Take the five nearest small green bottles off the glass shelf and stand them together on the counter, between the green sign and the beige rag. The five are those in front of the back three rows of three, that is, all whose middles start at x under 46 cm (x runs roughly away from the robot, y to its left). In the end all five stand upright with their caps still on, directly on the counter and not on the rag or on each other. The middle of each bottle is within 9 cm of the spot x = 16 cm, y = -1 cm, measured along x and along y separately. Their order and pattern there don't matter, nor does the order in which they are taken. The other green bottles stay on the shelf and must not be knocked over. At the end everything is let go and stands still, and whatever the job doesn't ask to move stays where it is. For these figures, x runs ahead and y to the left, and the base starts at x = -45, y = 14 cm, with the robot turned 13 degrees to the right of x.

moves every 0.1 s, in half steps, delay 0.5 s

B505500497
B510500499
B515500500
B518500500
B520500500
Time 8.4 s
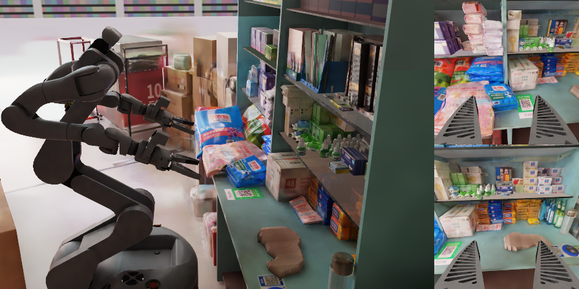C520 R484668635592538511510503401119e324614639 L473668762592539508508502400119e312611750 E500542

B521500500
B521500500
B521500500
B521500500
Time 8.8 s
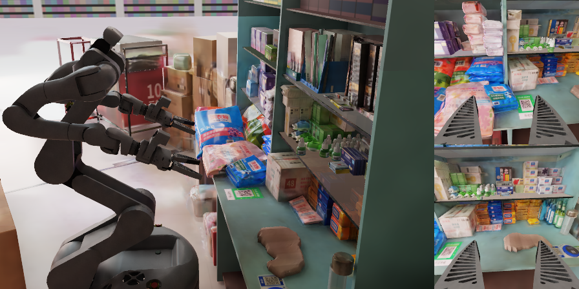C520 R486668635592538511510503401119e325614639 L475668762592539508508503400119e314611750 E500542

B521500500
B522500500
B522500500
B517500500
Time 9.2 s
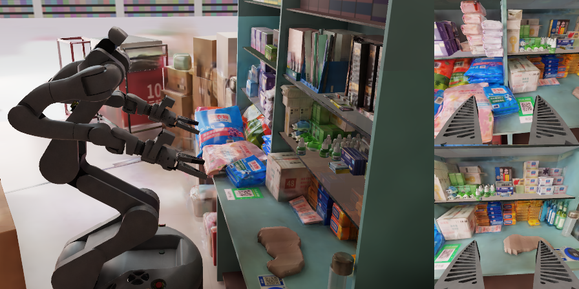C520 R491668636592538511510503401119e330613639 L480668763592539508508503400119e318611751 E500542

B512500500
B507500500
hold
hold
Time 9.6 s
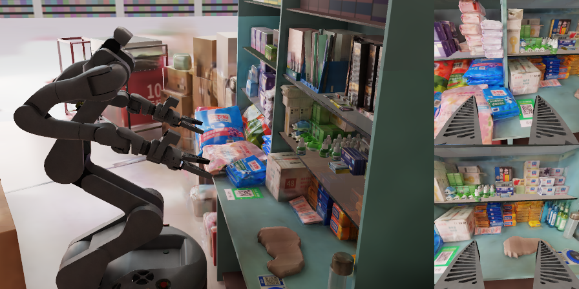C520 R496668636592538511510503401119e335613640 L485668763592539508508503400119e323611751 E500542

hold
hold
R515500509500500500460
R530498521500500500460
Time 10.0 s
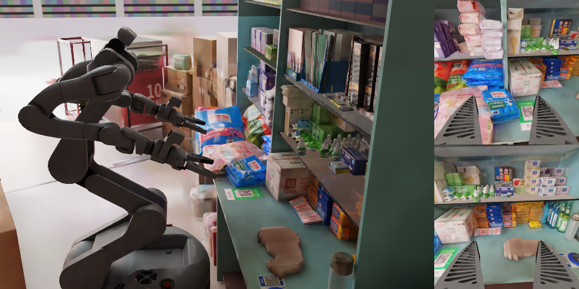C520 R499668636592538511510503401119e338614640 L488668763592539508508503400119e327611751 E500542

R547494532500498500460
R559490537498496500471
R565486540498496498479
R567484542
R567486540
